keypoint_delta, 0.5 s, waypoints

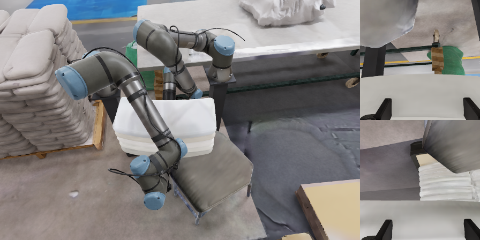R -92 904 726, -3 52 -85, 100 -1 -4, 88. L -102 901 512, 3 49 87, -100 0 4, 88. Camera 843, -2 78 63, 100 3 0

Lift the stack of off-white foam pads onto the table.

R475445578528498484527499514 L529447583478499486468500513
